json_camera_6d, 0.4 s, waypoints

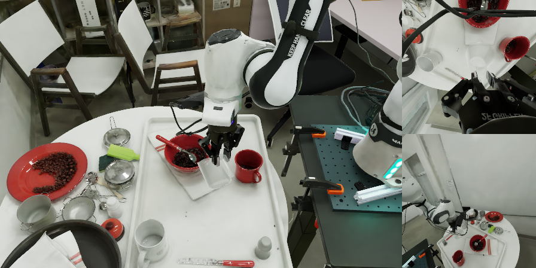R 55 69 854, 2 81 59, 85 -32 41, 27. Camera 875, 0 -70 -71
{"arm": {"position": [0.055, 0.069, 0.854], "rotation": [-0.523, -0.492, 0.696, 0.852, -0.325, 0.411], "gripper": 0.027}}

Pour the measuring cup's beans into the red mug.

{"arm": {"position": [0.011, 0.088, 0.854], "rotation": [-0.558, -0.690, 0.461, 0.817, -0.359, 0.451], "gripper": 0.000}}
